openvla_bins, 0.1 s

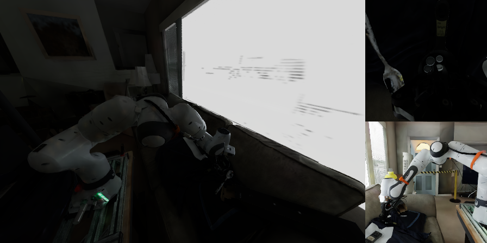R 269 331 806, 10 81 57, -40 -49 77, 17. Camera 794, 0 -88 -48

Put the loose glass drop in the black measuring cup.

128 128 128 128 128 128 0
